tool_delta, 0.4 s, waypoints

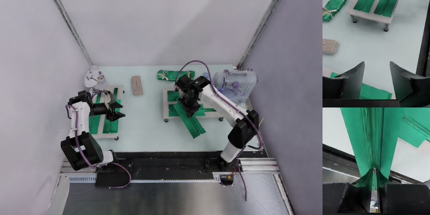R 135 773 413, -9 99 11, 88 3 47, 8. L -230 750 433, 87 37 33, 35 2 -94, 54. Camera 958, -2 86 51, 100 2 0

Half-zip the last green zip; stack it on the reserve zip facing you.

R511511494491496546493 L504504500499502497501
